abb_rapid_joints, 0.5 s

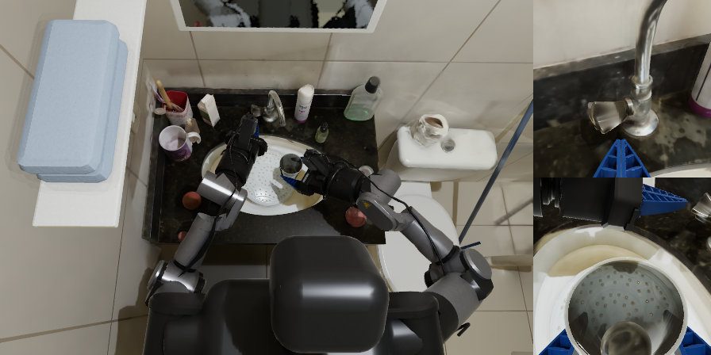R joints -27 -51 31 -114 110 -40 71, 417 -26 77, 41 75 -52, 86 -50 -4, 60. L joints -21 15 -18 -105 -177 -44 -107, 557 78 79, 89 -27 -36, -29 -96 0, 0. Camera 62 58 1097, 31 -1 -95, 0 -100 2
T_ROB_R: MoveAbsJ [-27.3,-50.8,31.1,-113.9,110.5,-40.5,71.1], vmax, fine, tool0;
T_ROB_R: g_MoveTo 59.5;
T_ROB_L: MoveAbsJ [-21.4,14.8,-18.3,-104.6,-177.1,-43.7,-106.5], vmax, fine, tool0;
T_ROB_L: g_MoveTo 0.0;

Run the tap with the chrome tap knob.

T_ROB_R: MoveAbsJ [-17.3,-59.1,29.3,-124.1,103.8,-37.3,64.3], vmax, fine, tool0;
T_ROB_R: g_MoveTo 18.8;
